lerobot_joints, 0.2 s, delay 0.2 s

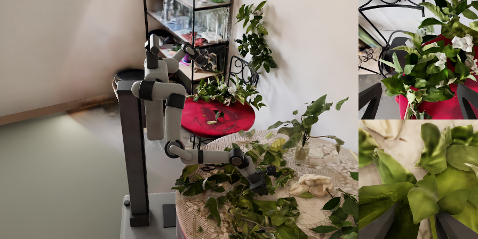R joints 3 38 17 -100 36 55 -3, 542 -451 58, 63 -11 -77, -16 -99 1, 41. L joints 18 41 63 -134 73 89 19, 396 499 254, 62 31 -72, 35 -93 -10, 89. Torso joints 700. Base. Camera 42 -1567 1256, 6 82 -56, 100 -8 0
{"right_j1.pos": 2.7, "right_j2.pos": 38.4, "right_j3.pos": 16.6, "right_j4.pos": -99.7, "right_j5.pos": 35.6, "right_j6.pos": 55.2, "right_j7.pos": -3.3, "right_grip.pos": 45, "left_j1.pos": 18.1, "left_j2.pos": 40.7, "left_j3.pos": 63.2, "left_j4.pos": -133.6, "left_j5.pos": 72.9, "left_j6.pos": 88.5, "left_j7.pos": 19.1, "left_grip.pos": 99, "t1.pos": 700.5, "forward.pos": 0.0, "left.pos": 0.0, "turn_left.pos": 0.0}

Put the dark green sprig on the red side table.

{"right_j1.pos": 3.0, "right_j2.pos": 38.5, "right_j3.pos": 18.6, "right_j4.pos": -104.3, "right_j5.pos": 38.0, "right_j6.pos": 60.7, "right_j7.pos": -2.2, "right_grip.pos": 44, "left_j1.pos": 18.1, "left_j2.pos": 40.7, "left_j3.pos": 63.2, "left_j4.pos": -133.6, "left_j5.pos": 72.9, "left_j6.pos": 88.5, "left_j7.pos": 19.1, "left_grip.pos": 99, "t1.pos": 700.5, "forward.pos": -0.1, "left.pos": 0.1, "turn_left.pos": 0.0}
